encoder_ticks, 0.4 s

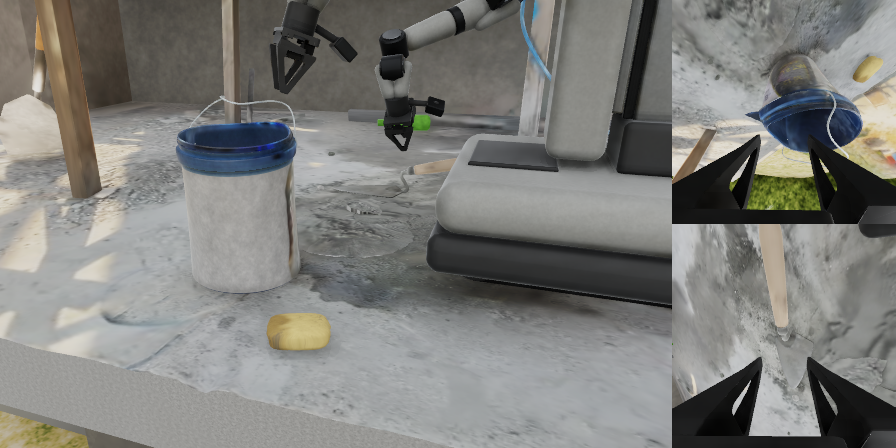R joints -33 52 -51 -98 -55 -59 -89, 341 -281 152, -11 -43 -89, -9 90 -43, 54. L joints -45 53 -46 -117 -45 -10 -88, 481 153 328, 26 18 -95, -54 84 1, 58. Camera 97 1037 429, 29 -89 -35, -95 -31 0
1672,2644,1472,930,1417,1376,1037,54,1534,2651,1528,712,1535,1938,1052,58

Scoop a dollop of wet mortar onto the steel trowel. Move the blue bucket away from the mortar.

1677,2569,1439,1052,1301,1368,1087,55,1507,2512,1460,856,1386,2142,1036,60
